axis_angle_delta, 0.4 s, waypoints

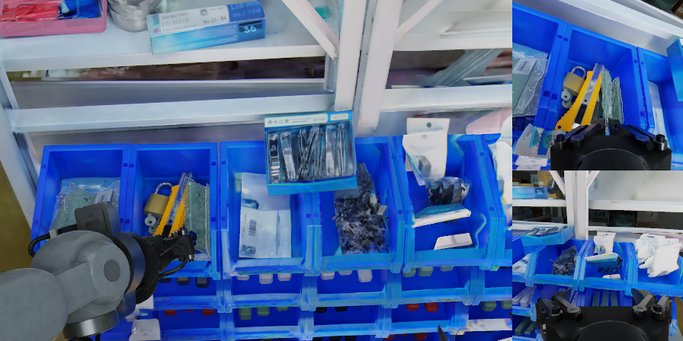R 531 -224 84, 95 12 -27, 13 -99 3, 89. L 694 121 37, 61 -33 -72, -1 -91 41, 7. Camera 138 56 968, 58 -2 -81, -4 -100 0

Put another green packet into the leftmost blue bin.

left position: -0.1 0.1 1.2; rotation: 0.57 0.74 0.35 0.3; gripper: 0.0
